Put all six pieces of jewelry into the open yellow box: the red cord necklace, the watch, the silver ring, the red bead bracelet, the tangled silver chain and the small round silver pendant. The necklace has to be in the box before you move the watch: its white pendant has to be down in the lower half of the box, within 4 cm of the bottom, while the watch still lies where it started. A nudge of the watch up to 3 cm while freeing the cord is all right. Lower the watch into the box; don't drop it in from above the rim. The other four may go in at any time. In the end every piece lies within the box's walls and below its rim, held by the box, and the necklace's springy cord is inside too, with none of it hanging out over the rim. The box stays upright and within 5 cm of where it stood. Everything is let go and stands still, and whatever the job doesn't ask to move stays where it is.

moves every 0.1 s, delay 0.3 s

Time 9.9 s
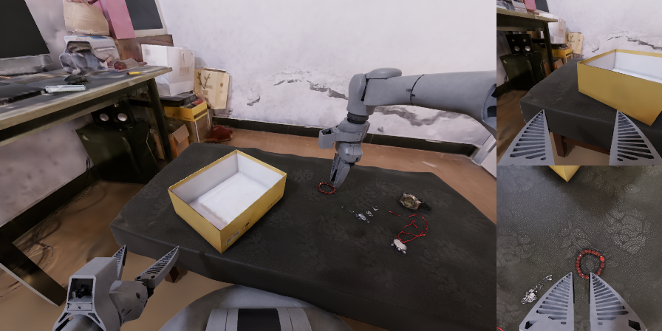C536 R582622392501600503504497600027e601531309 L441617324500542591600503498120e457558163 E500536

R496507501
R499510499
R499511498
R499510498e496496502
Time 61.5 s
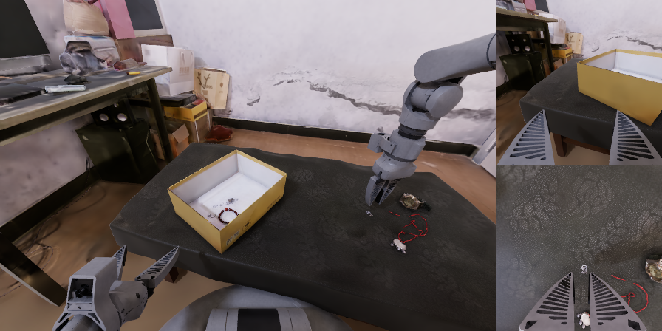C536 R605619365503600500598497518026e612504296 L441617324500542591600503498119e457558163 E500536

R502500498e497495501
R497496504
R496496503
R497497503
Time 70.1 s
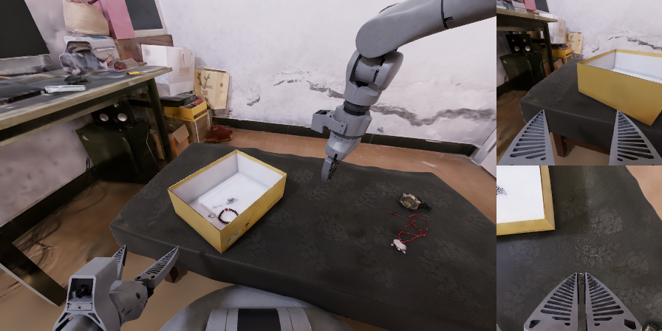C536 R563601377503598518572486568011e597489300 L441617324500542591600503498119e457558163 E500536

R463492510503485499500
R465493507503487500500
R465495507503487500500
R462495508503486499500
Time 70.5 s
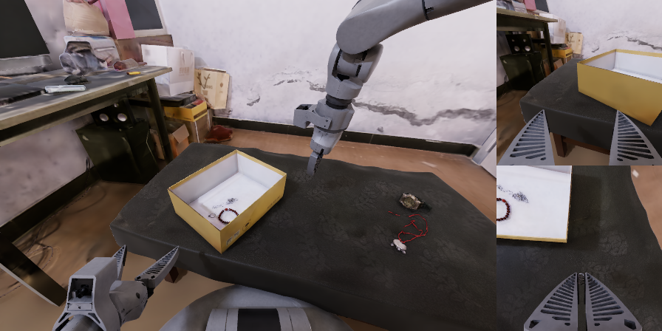C536 R550597380501597522557481580011e592487302 L441617324500542591600503498119e457558163 E500536

R464496506503487499500
R465498507503487499500e488506508
R462499507502485499500e487508509
R467502504501487500500
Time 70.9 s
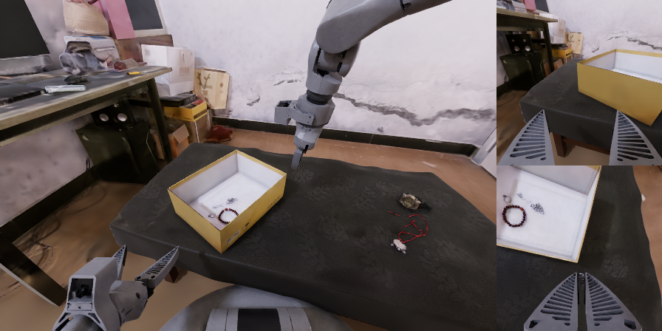C536 R538595384499596527542476587011e586486304 L441617324500542591600503498119e457558163 E500536

R465502505502487500500
R462501507503486499500
R464501506502487499500
R465505505502487499500
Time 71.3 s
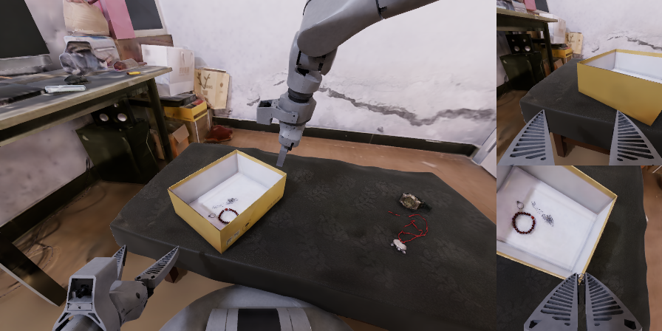C536 R525594387495595529525473593011e580488307 L441617324500542591600503498119e457558163 E500536

R462509506502486499500
R463511505501487499500e484517511
R470521503500489499500e486523512
R477532501498492499500
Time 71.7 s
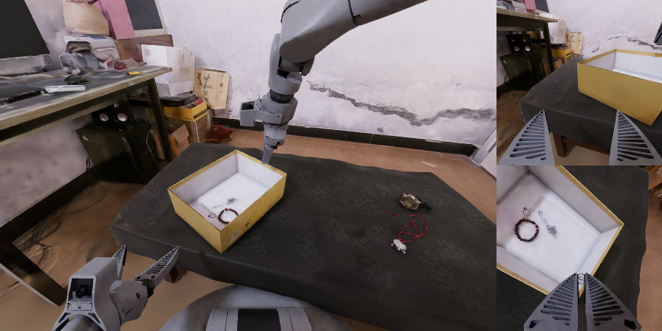C536 R513595390493594532507469595011e574490310 L441617324500542591600503498119e457558163 E500536

R480534500498493499500
R487536499497495499500
R493538497497498499500
R496536497497499500500
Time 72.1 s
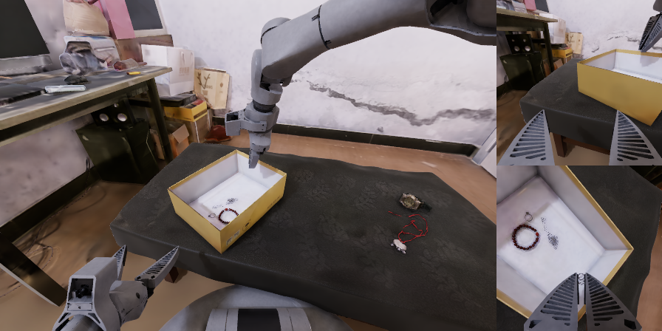C536 R503604393491595531494468595011e568498314 L441617324500542591600503498119e457558163 E500536

R497524497e498520506
R497520498498499500500e498519505
R497520497
R498519497498500500500
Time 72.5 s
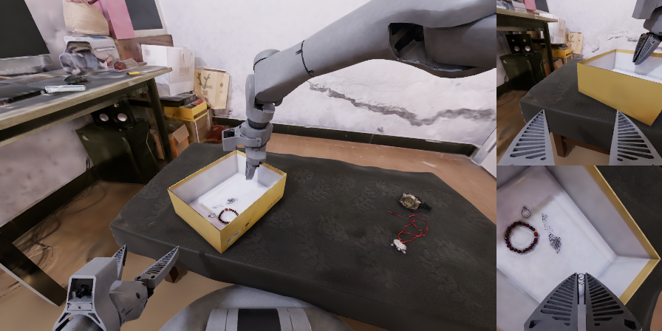C536 R502616393491596528492471595011e565506316 L441617324500542591600503498119e457558163 E500536

R497515498
R498513498
R498511498499500500500
R498509499
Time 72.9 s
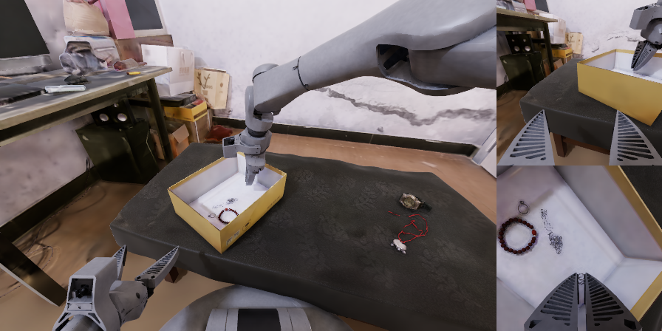C536 R502622392492596526492473596011e564511317 L441617324500542591600503498119e457558163 E500536

R498508499
R498508498
R498508499499499500500
R498508499
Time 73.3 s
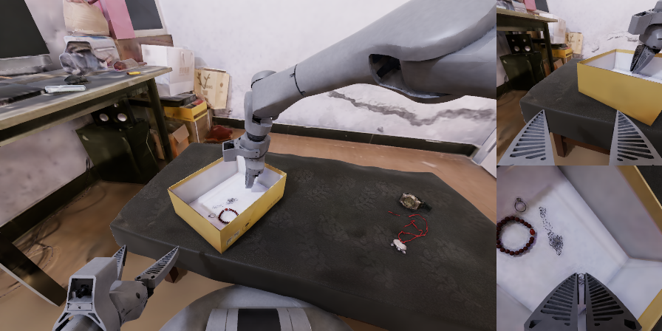C536 R502625392492596526492474596011e563513318 L441617324500542591600503498119e457558163 E500536

R497506498
R497503498499500500518
R498502499499500500518
R499502499499500501512
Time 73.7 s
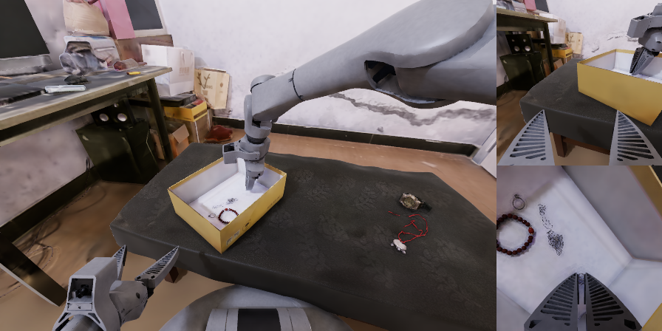C536 R502627392492597525492475596011e563515318 L441617324500542591600503498119e457558163 E500536

R499502499
R499502499
R498501499
hold
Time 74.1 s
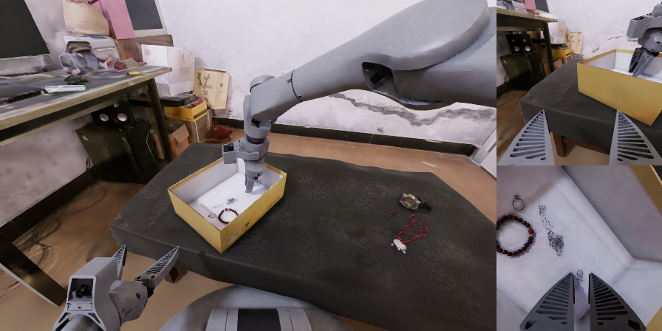C536 R502627392492597524492475597027e562515318 L441617324500542591600503498119e457558163 E500536

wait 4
R500488500501500500500
R500476500502500500500
R499459501504500501500
R500449501504500502500
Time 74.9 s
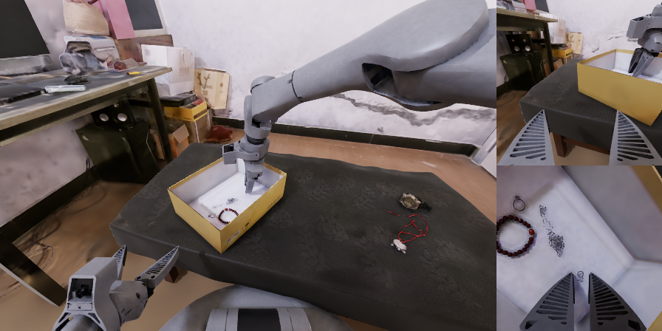C536 R502627392492597524492475597027e563513318 L441617324500542591600503498119e457558163 E500536

R502444502504500502500
R503443501504501501500
R513449495504499500520e523473489
R523454490503497499520e532474486
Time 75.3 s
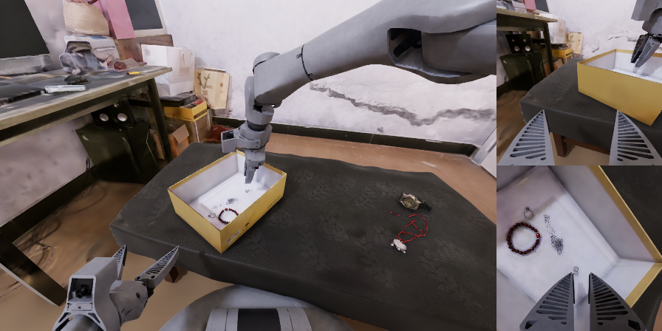C536 R501610392490595528491471595027e568504315 L441617324500542591600503498119e457558163 E500536

R534472487501496498511
R535484487500495497500
R531491487499495497500
R530493486500495497500
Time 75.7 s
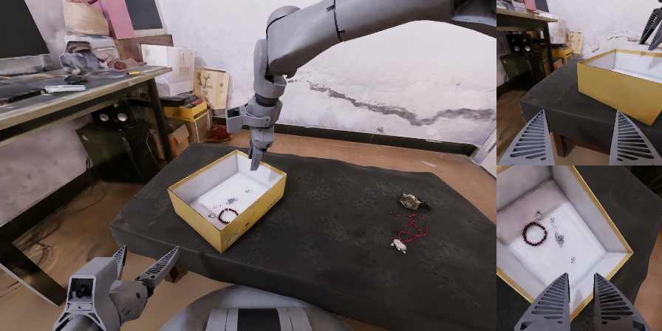C536 R509594388490595531487468594045e576494311 L441617324500542591600503498119e457558163 E500536

R532497485499495497500
R530498486499496497500e526497488
R529498487499495498500e527500488
R531501484498495498500
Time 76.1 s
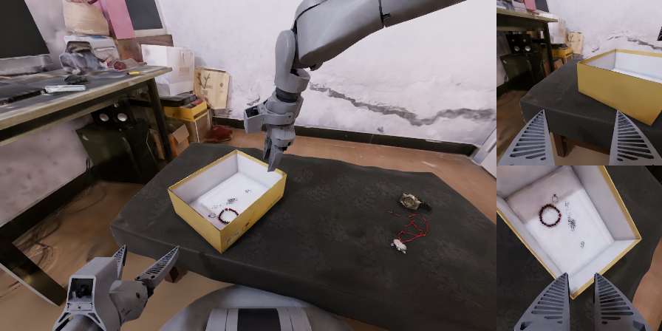C536 R522593381493596528478471593045e587489305 L441617324500542591600503498119e457558163 E500536

R530501485498495499500
R529501486499495499500
R530502485498495499500
R528502486498495499500
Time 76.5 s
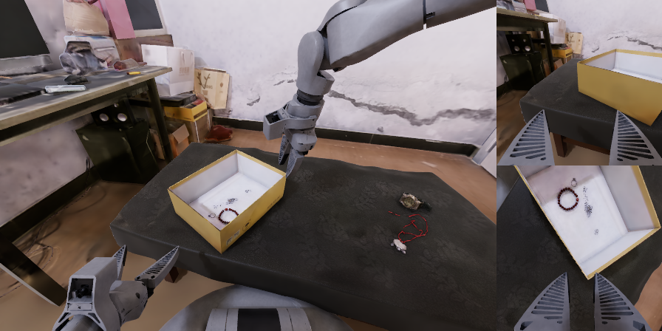C536 R534594375494597525471474592045e597488300 L441617324500542591600503498119e457558163 E500536

R528503486498495500500e526508483
R529504485498494500500e528511482
R528506485497495500500
R527506485497495501500
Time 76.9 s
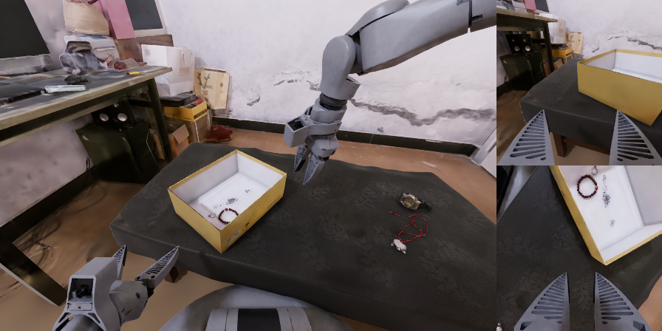C536 R546596370494597522463478590045e606489294 L441617324500542591600503498119e457558163 E500536

R529506485498495501500
R527505486498495501500
R526505487497495501500
R528507486497494501500
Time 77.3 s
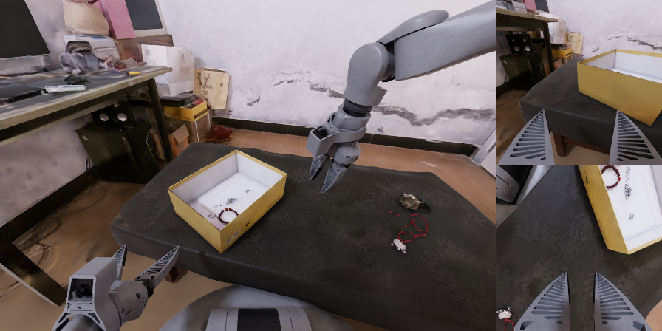C536 R559600363493598517456482588045e615493287 L441617324500542591600503498119e457558163 E500536

R527507488498495501500
R527506488497495501500
R529507487497495501500
R528507488498495501500
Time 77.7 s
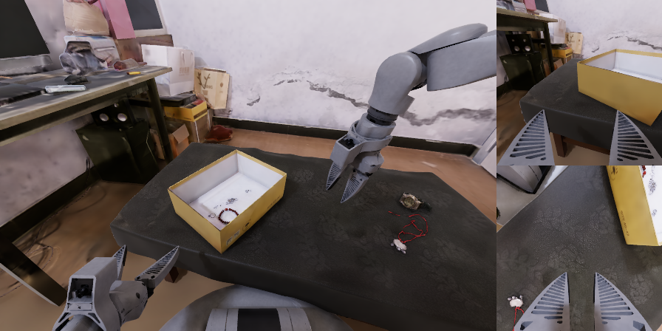C536 R570604357491599512449486585045e622498280 L441617324500542591600503498119e457558163 E500536

R527507488498495501500
R529507487497495501500
R527507487497495501500e510519488
R527508488497495501500e509519488
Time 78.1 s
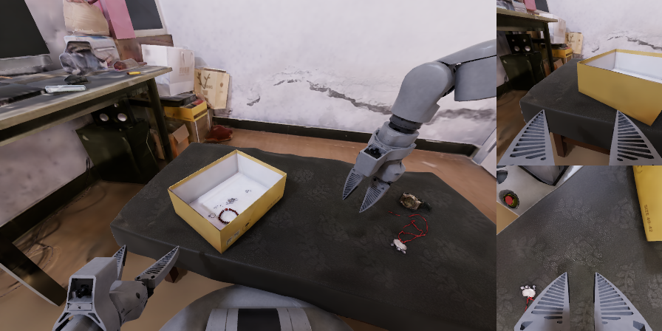C536 R582608351490599506443489581045e627503274 L441617324500542591600503498119e457558163 E500536

R528510486497495502500
R527510486497495501500
R527510486497495501500
R529510485497495501500
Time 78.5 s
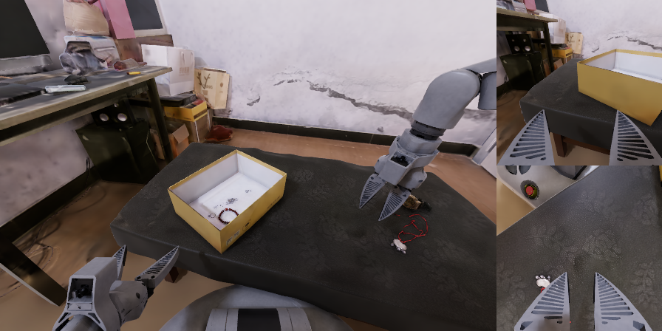C536 R594611346489599501437492577045e630509270 L441617324500542591600503498119e457558163 E500536

R527510485496496501500
R516506491498497500500
R513506493498498500500
R513506493498498501500
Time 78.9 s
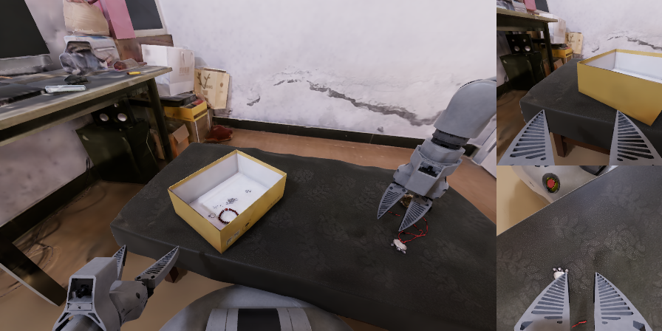C536 R605615340488599496432495573045e631513268 L441617324500542591600503498119e457558163 E500536

R513505493498498500500
R511504494499498500500
R509503496
R507503496499499500500
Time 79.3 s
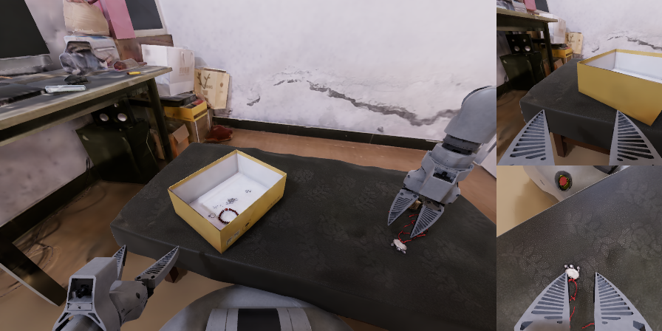C536 R610617337488599493429497571045e632514267 L441617324500542591600503498119e457558163 E500536

R506503497e499497502
R505502497499499500500
R504501498
R503501499500499501500
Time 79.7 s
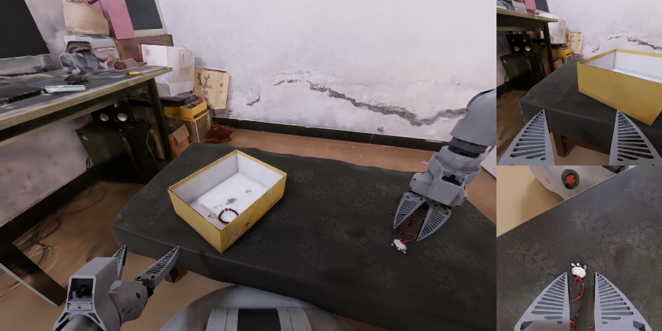C536 R613618336488599491428498569045e632515267 L441617324500542591600503498119e457558163 E500536

R503502498
R502501499
R501500500
hold
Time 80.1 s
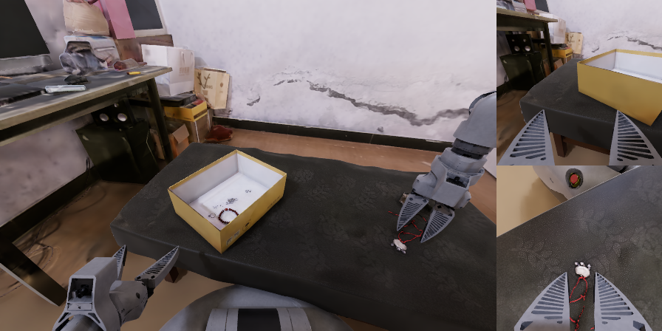C536 R615619335488599491427498568045e632515268 L441617324500542591600503498119e457558163 E500536

hold
hold
hold
R498504500
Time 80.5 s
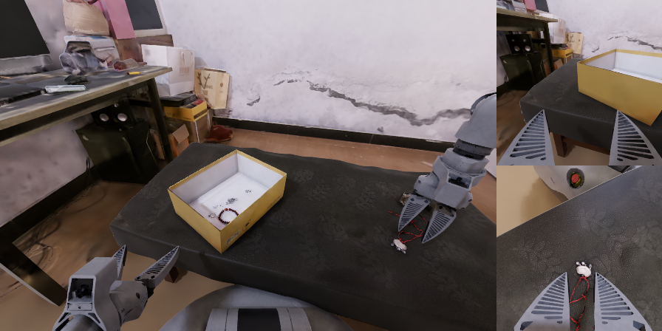C536 R615619335488599491427498568045e632515268 L441617324500542591600503498119e457558163 E500536

R497508500
R495516499
R494519499
R495515499
R497512500
R498511501
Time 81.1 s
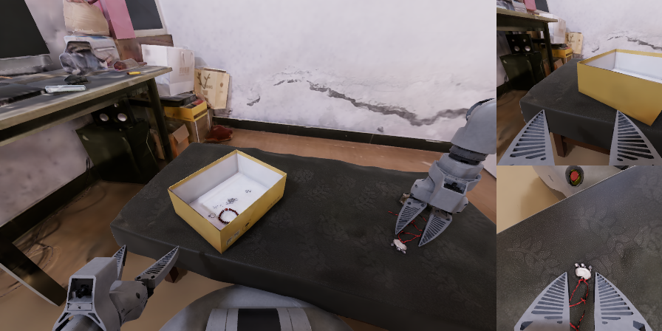C536 R614624334488599491427497568045e632516268 L441617324500542591600503498119e457558163 E500536

R499510501
R499508501
R499506501
R500505502
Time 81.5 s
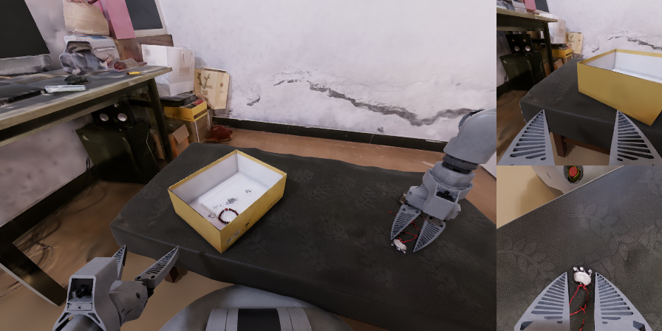C536 R613629334488599490427497568045e631518269 L441617324500542591600503498119e457558163 E500536

R499503502
R500503502e500506500
R500504502e500507500
R500505499
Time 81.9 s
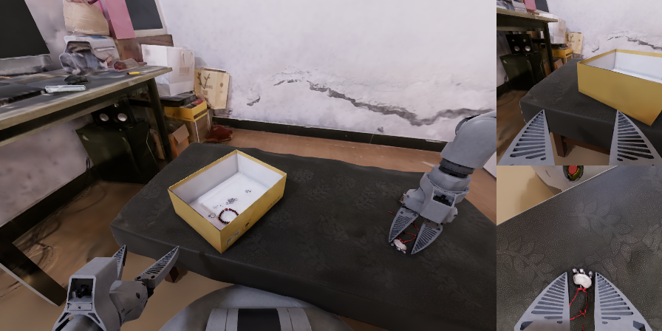C536 R613631334488599490427498568045e631519269 L441617324500542591600503498119e457558163 E500536

R500503500
R499501502
hold
hold
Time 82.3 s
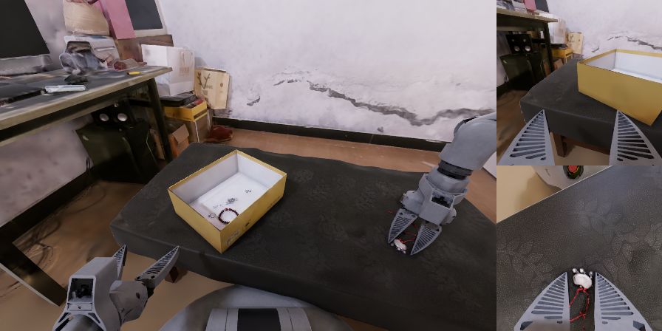C536 R613632334488599490427498568046e632520269 L441617324500542591600503498119e457558163 E500536

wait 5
R500501501500501500495
R500501501500501500495
R500501501500501500495
R499500501500501500491
R499500501500501500491
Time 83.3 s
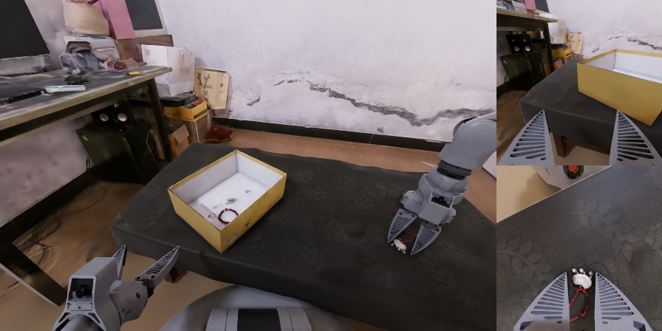C536 R613632334488599490427498568044e631520269 L441617324500542591600503498119e457558163 E500536

R499499501500501500491
R499499500500500500491
R499500500500500500491
R499500501500500500491
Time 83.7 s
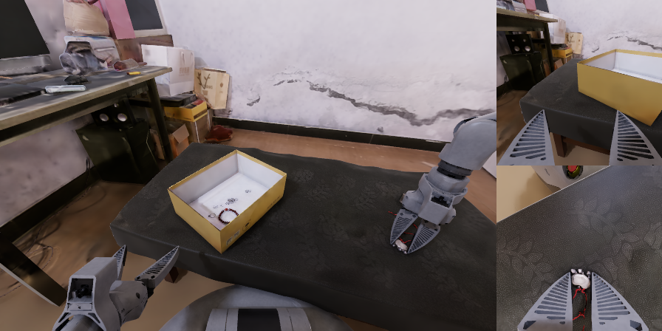C536 R613632334488599491427498569032e631520269 L441617324500542591600503498119e457558163 E500536

R500500501500500500491
R500500501500501500495
R500500500500501500495
R500492500500500500495
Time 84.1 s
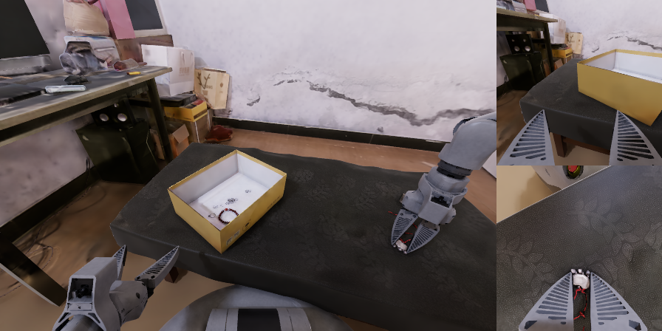C536 R613632334488599490427498568028e631520269 L441617324500542591600503498119e457558163 E500536

R499485500500500500505
R499471501
R499460501
R499472503
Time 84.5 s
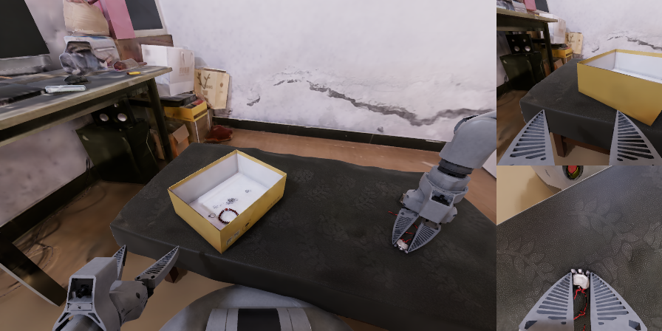C536 R613629334489599490428499569028e632519269 L441617324500542591600503498119e457558163 E500536

R499489503
hold
hold
R491491500502499499500
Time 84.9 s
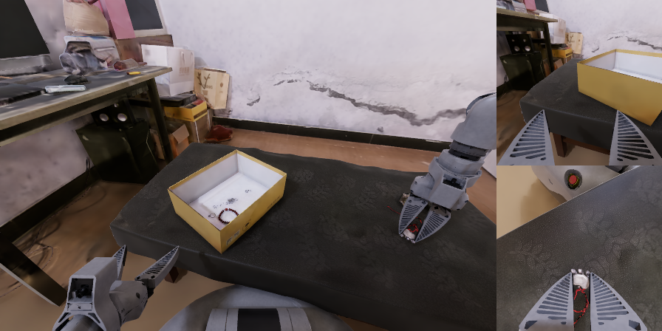C536 R614619334488599491428498569028e632517267 L441617324500542591600503498119e457558163 E500536

R482482501503499498500
R474469507506500497500
R468462507507500496500e500476489
R464459508508500496500e498469491
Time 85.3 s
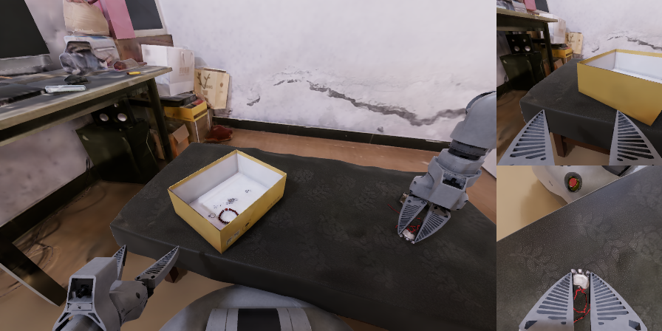C536 R610616334490599492427498568028e632515265 L441617324500542591600503498119e457558163 E500536

R464456511509500495500
R462459510509500497500
R461463507508500498500
R460465507509500499500
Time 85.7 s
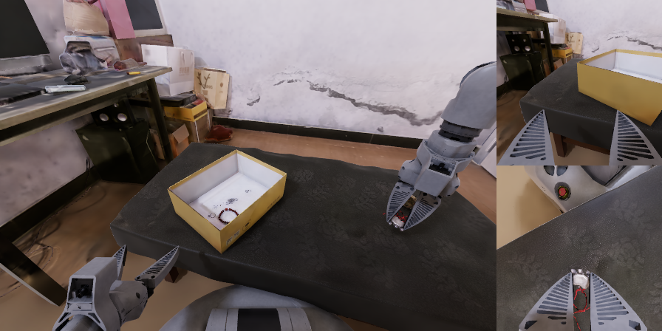C536 R596602335495600501427496569028e632507261 L441617324500542591600503498119e457558163 E500536

R460468507509500500500e493473498
R457469507509500501500e492473499
R458469508510500501500
R462475506509500502500
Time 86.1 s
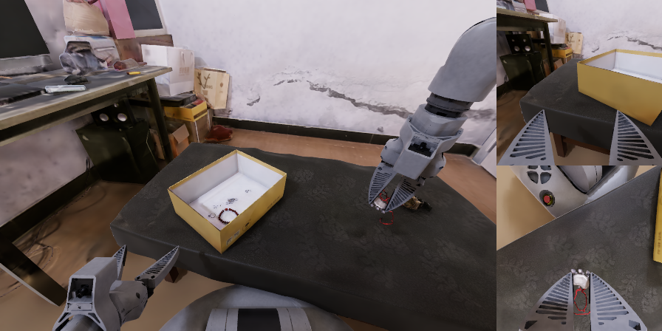C536 R579589337495599512427489568028e630499260 L441617324500542591600503498119e457558163 E500536

R467479505508500502500
R471482504507500501500
R471482504506500501500
R470482504506500502500
